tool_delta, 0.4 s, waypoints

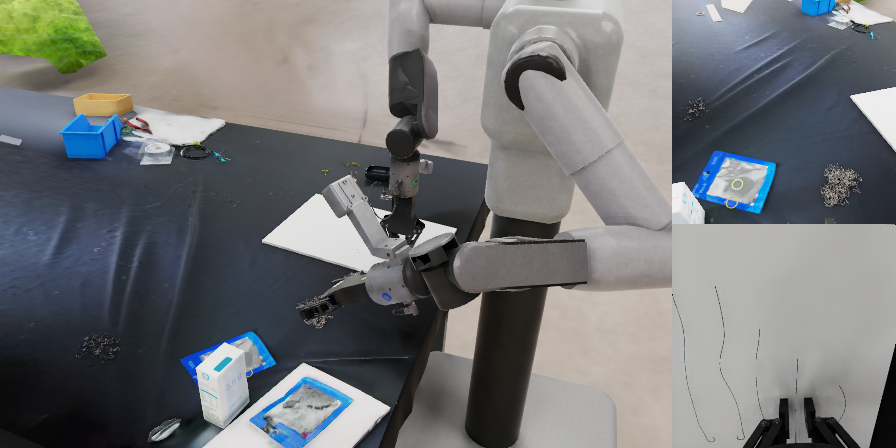R 133 743 1137, 0 100 0, 90 0 -43, 12. L -25 599 783, -59 59 56, 67 -3 74, 70. Camera 758, 0 51 86, 100 1 0

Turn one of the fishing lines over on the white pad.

R501500504500500501488
